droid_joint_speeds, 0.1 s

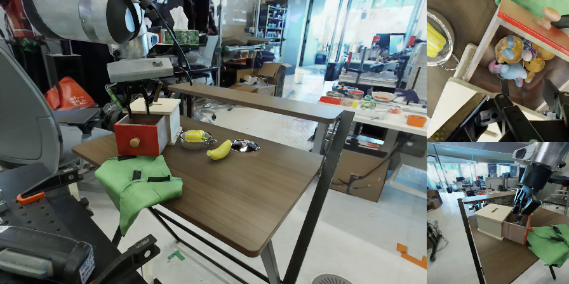R joints -12 34 31 -124 -28 166 -32, 562 260 117, 18 24 -96, -94 34 -9, 44. Camera 239 -348 323, 66 64 -40, 71 -71 3

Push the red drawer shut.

[0.31, -0.03, -0.20, 0.25, 0.08, -0.47, 0.62, 0.50]
